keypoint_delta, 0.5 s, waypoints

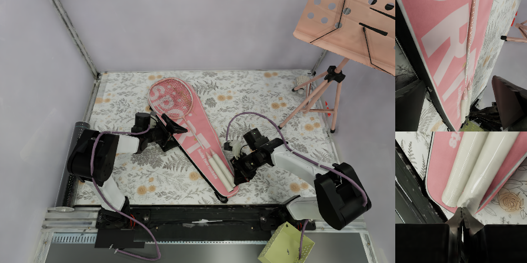R 125 908 309, -61 79 -9, 52 49 70, 0. L -101 909 512, 69 54 49, 45 -84 30, 85. Camera 955, -2 86 51, 100 3 0

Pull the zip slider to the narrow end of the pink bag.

R503509498509506499509505498 L527501463502496502500504495
